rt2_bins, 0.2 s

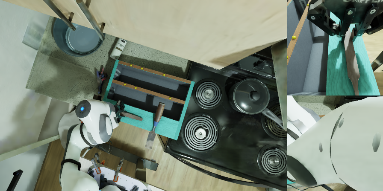R 513 96 145, 3 -35 -94, -100 -5 -1, 22. Camera 597 6 1172, 4 2 -100, 35 -94 0

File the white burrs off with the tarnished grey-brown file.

0 128 128 128 128 128 128 255
